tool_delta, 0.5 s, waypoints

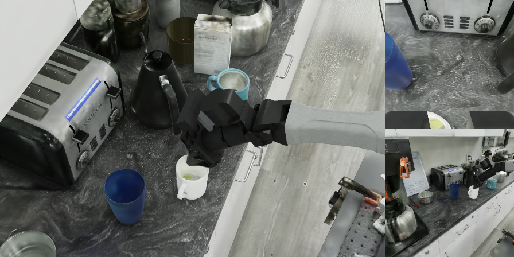R 10 986 647, -71 67 19, 30 5 95, 9. Camera 1072, 1 80 60, 100 -1 0

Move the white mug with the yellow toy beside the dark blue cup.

R483500511501501500491
